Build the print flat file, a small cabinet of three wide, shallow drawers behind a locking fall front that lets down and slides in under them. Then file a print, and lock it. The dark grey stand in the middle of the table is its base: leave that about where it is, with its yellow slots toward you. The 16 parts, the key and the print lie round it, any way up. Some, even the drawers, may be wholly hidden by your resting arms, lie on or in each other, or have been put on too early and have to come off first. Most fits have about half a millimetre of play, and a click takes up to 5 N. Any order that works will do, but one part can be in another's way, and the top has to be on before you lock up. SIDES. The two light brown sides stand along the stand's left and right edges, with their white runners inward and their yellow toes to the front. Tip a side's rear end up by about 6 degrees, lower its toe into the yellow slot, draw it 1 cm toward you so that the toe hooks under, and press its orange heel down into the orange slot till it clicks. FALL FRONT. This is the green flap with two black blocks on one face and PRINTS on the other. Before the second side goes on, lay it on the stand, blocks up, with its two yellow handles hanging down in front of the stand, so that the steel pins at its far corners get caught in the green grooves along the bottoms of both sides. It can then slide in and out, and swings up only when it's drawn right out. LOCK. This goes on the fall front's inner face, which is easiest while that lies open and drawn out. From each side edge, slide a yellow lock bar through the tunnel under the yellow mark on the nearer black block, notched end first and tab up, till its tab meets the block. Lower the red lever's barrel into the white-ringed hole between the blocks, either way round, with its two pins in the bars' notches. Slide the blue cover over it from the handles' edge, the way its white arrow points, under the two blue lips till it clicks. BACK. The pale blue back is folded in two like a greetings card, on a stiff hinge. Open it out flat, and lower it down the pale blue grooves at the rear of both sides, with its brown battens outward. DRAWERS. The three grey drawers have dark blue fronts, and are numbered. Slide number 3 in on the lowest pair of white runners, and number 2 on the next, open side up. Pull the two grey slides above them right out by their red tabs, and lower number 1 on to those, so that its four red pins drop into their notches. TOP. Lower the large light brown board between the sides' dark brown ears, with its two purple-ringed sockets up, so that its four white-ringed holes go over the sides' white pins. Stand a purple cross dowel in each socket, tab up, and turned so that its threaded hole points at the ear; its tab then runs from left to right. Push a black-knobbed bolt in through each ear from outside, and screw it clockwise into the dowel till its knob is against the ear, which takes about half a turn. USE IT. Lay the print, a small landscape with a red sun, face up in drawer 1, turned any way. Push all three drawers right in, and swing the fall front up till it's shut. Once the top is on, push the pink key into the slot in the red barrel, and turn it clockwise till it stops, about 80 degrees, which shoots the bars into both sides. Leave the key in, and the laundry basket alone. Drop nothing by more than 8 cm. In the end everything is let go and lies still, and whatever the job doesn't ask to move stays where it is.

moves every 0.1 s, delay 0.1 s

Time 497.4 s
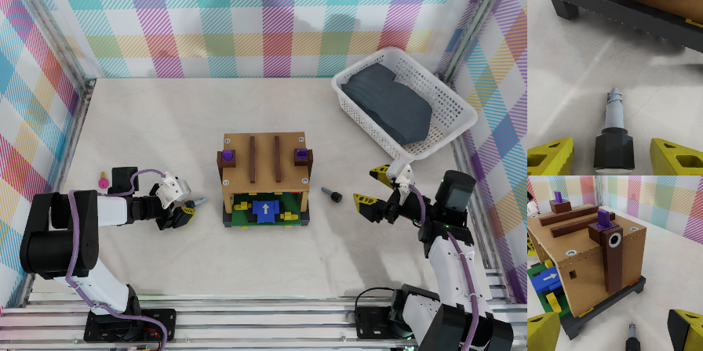C560 R552695358422521559560499580068 L449737366568563538550499413049

L501504500
hold
hold
hold
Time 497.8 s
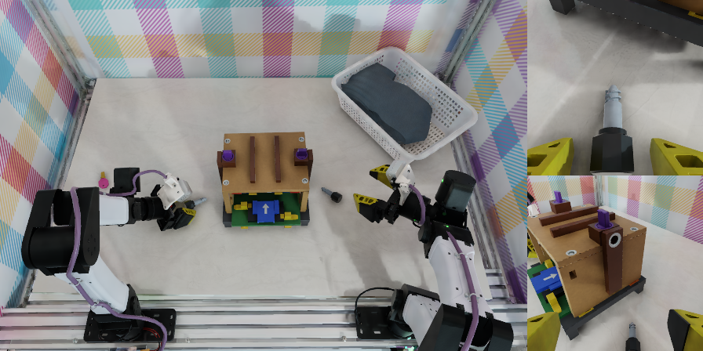C560 R552695358422521559560499580068 L449738366567563538550499413049

hold
L500500499500500500460
L500500499500500500460
L500500500500500500470
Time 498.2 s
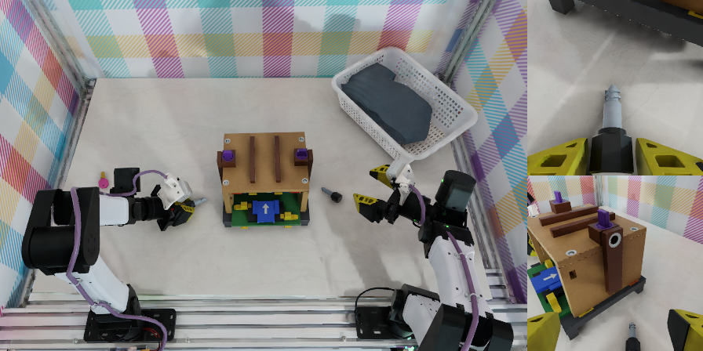C560 R552695358422521559560499580068 L449738366567563538550499413023

L500500500500500500478
L500500500500500500478
L500499500500500500478
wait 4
L499491500
L499483500
L500471501499501500490
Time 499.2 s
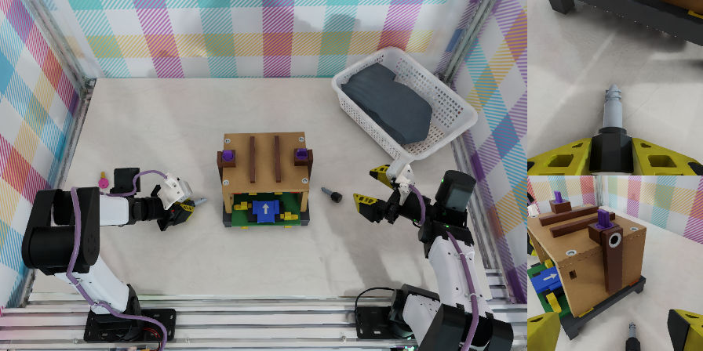C560 R552695358422521559560499580068 L449738366567564538550498413023

L501460504499503499490
L506445512494511494490
L511438513488519489490
L518431510482527484490
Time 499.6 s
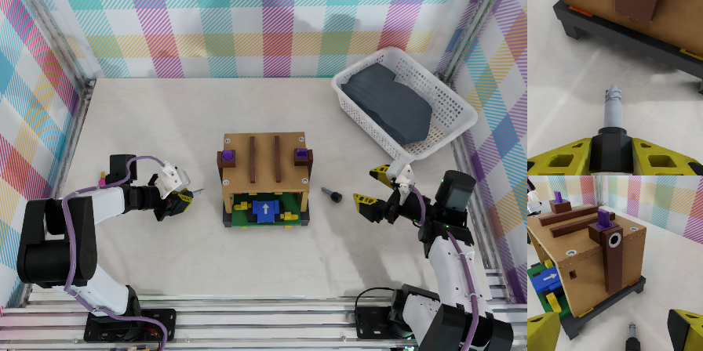C560 R552695358422521559560499580068 L450723373570563533544498410023

L522436498475531481490
L521445485472529481490
L521446479472527481490
L514451478480521484490
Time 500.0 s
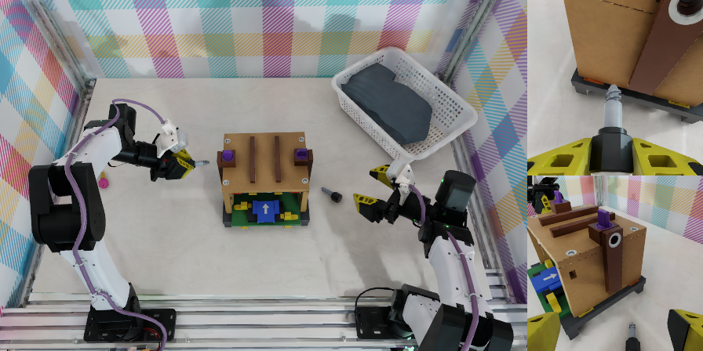C560 R552695358422521559560499580068 L453709382581559506520483404023

L509458477487516486490
L511469474487510488490
L514478478485505490490
L513485485486502491490
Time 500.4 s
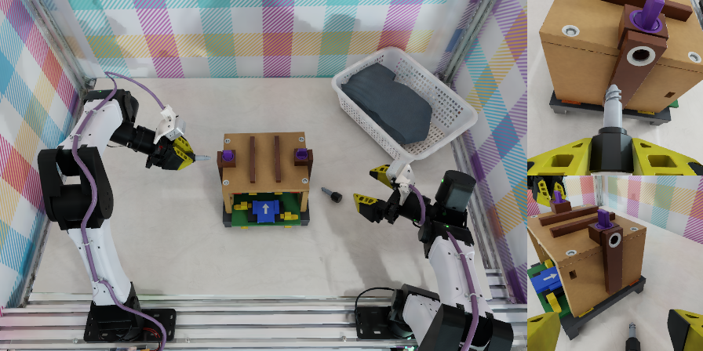C560 R552695358422521559560499580068 L455702379584553491506474404023

L510487489489501492490
L506487493492500493490
L504486494494499494490
L504486495494499494490
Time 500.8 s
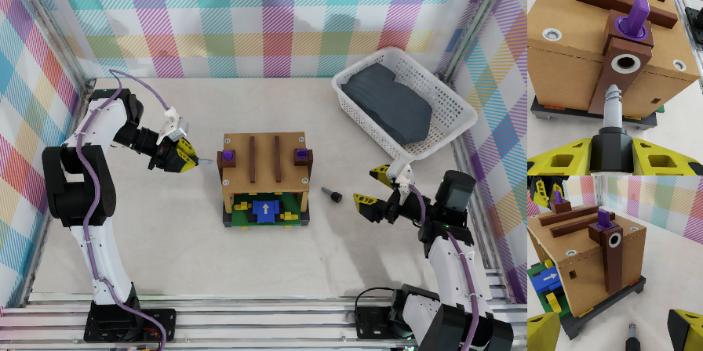C560 R552695358422521559560499580068 L457702378584552487504470405023

L504487495494499494490
L504489496495499495490
L502493495495500496490
L501496495496500498490
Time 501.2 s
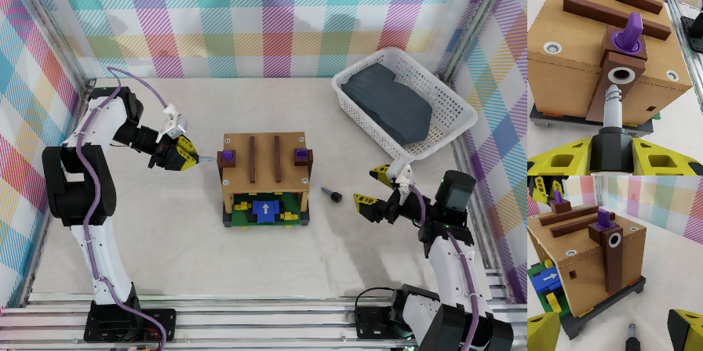C560 R552695358422521559560499580068 L458699377587548486503468405023

L500498497497500499490
L500499498
hold
hold
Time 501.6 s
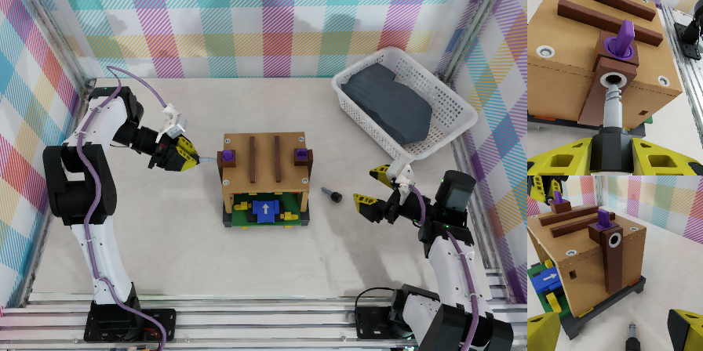C560 R552695358422521559560499580068 L458698376587546485502465406023

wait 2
L503501500
L506501500
L508502500
L510502501
L511502502
L510501502
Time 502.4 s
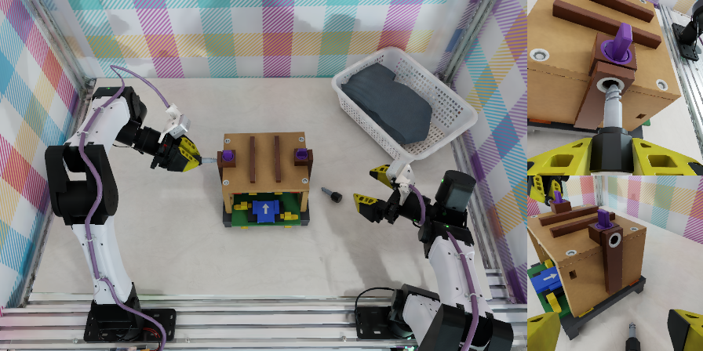C560 R552695358422521559560499580068 L460698376587546483502463407023

L508503502
L506504502
L506501500503499500490
L506498498503499500490
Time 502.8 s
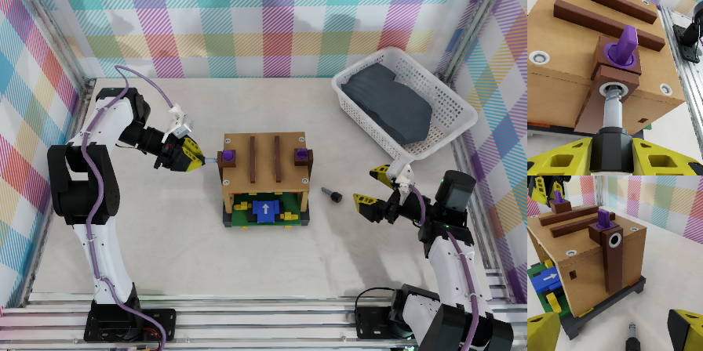C560 R552695358422521559560499580068 L461699376587546484503462408023

L506498501504500500490
L506498503505500501490
L506500502505501501490
L507501501505501501490
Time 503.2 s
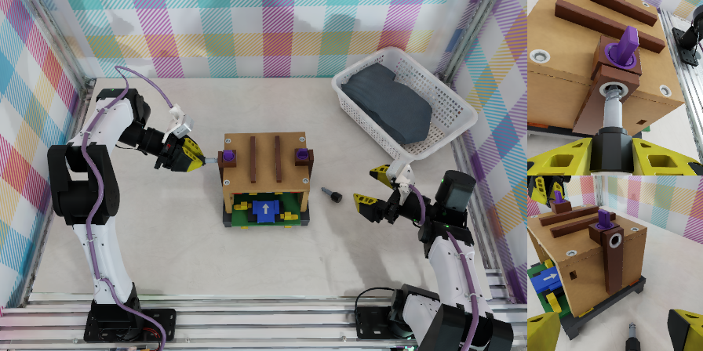C560 R552695358422521559560499580068 L461699376588545484503461408023

L508499500506501501490
L509498499506501501490
L512498500506501501490
L514498501506501501490
L515498502506502501490
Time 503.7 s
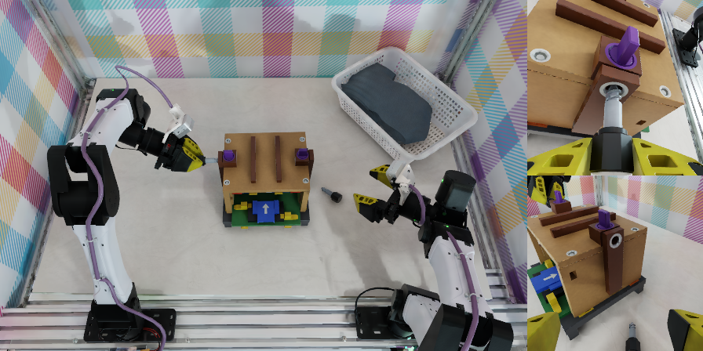C560 R552695358422521559560499580068 L461699376588545484504459409023

L515499502507502501490
L515499502508503500490
L515499502509503500490
L515499502510503500490
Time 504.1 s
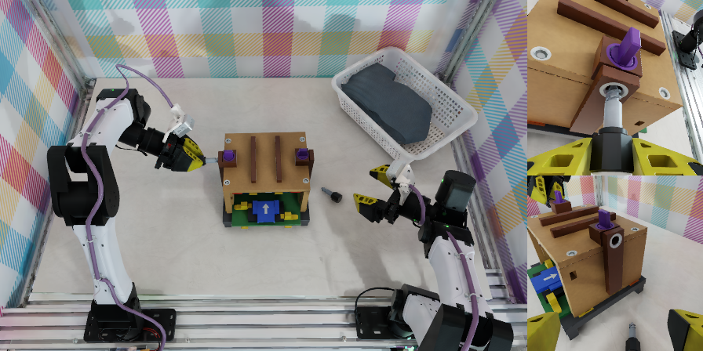C560 R552695358422521559560499580068 L461699376588545484505457410023

L515499502510503500490
L515499502509503500490
L514499502509503500490
L514499502509503500490
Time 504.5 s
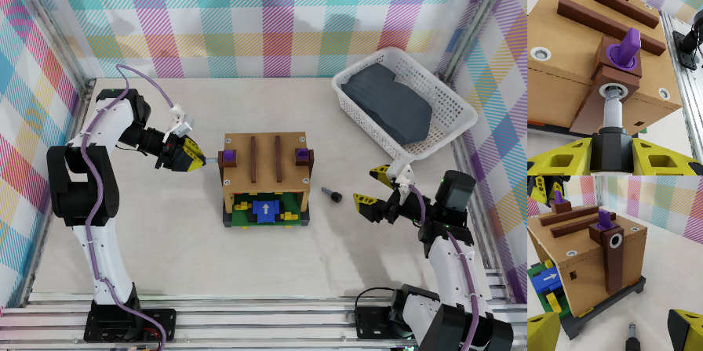C560 R552695358422521559560499580068 L461699376588545484506457410023

L514499502509503500490
L514499502510503500490
L514499502510503500490
L514499502510504500490
L514499502509504500490
L514500502509503500490
L514500502509503500490
L511500503509503500490
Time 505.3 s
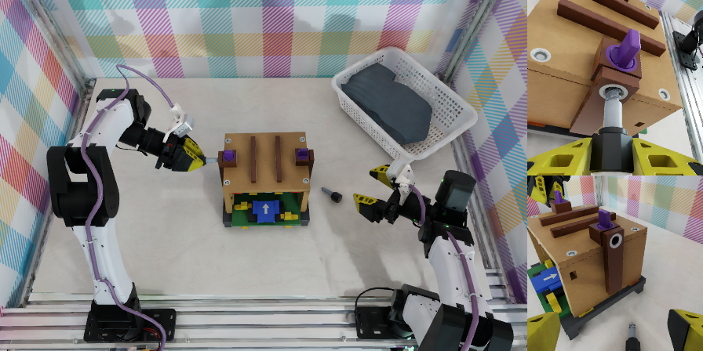C560 R552695358422521559560499580068 L462699376588545485505458409023

L507500502509503500490
L496500501506501501490
L491499501504500502490
L489499501504500502490
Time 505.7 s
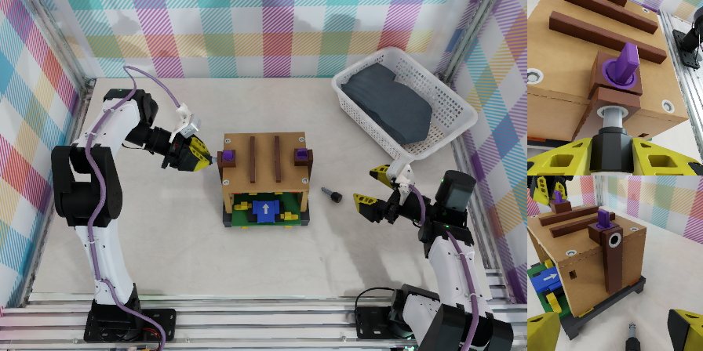C560 R552695358422521559560499580068 L465699376588545484502462407023

L487499500503500502490
L488499499502500502490
L489499499
L490499499
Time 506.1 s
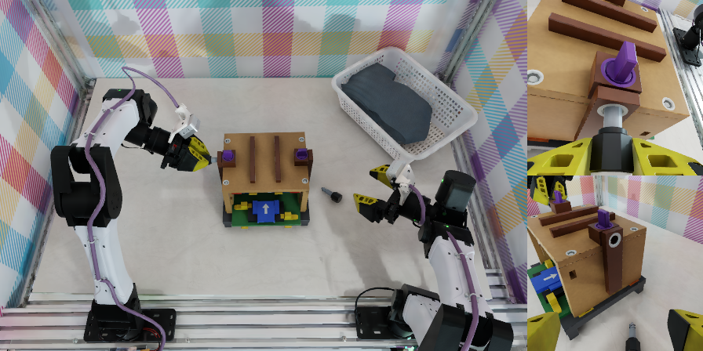C560 R552695358422521559560499580068 L465699376588545484501465406023

L490499499
L490499499
L490499499
L491499499
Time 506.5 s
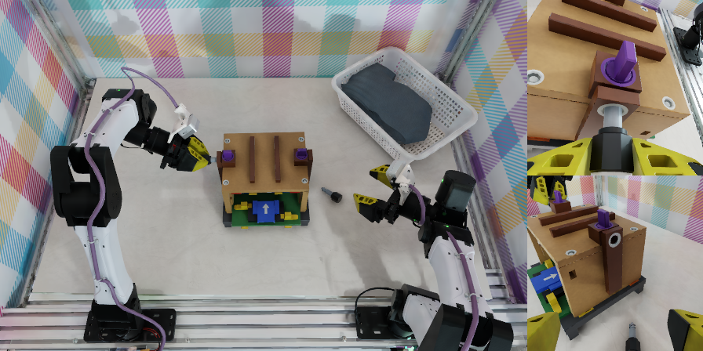C560 R552695358422521559560499580068 L464699376588545484501465406023

L495499499
hold
hold
hold
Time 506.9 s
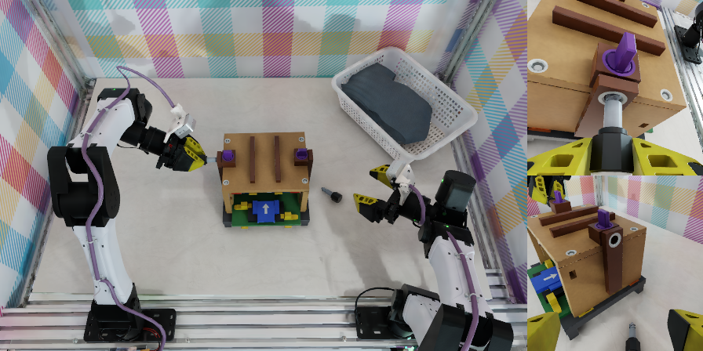C560 R552695358422521559560499580068 L462699376587546484502464407023

hold
L502499500
L504499501
L505499501
L505499501
L507499502
L508499502
L508499502
L507499502
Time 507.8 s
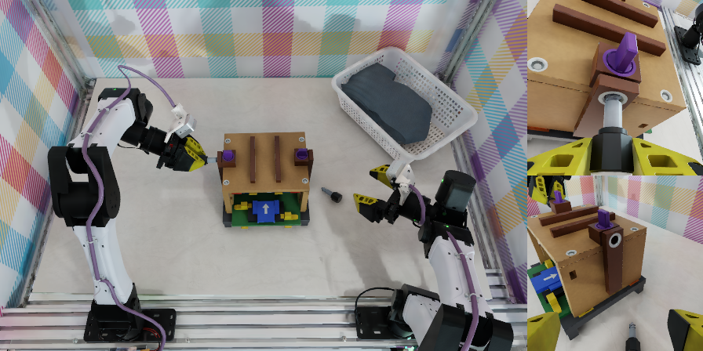C560 R552695358422521559560499580068 L463699376587546484503462407023

L506499502503500500490
L506499502504500500490
L506499502504500500490
L504499502504500499490
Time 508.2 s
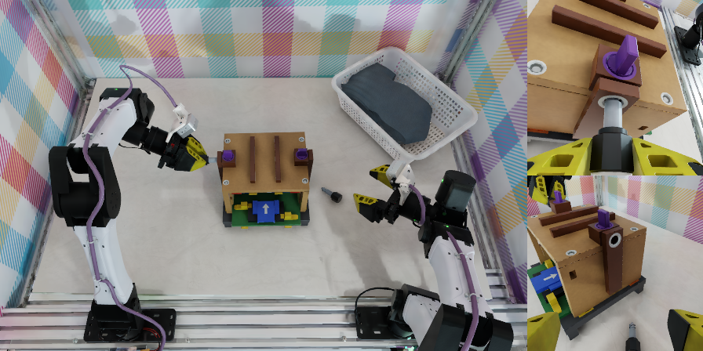C560 R552695358422521559560499580068 L464698376587547484503464407023

hold
hold
hold
hold
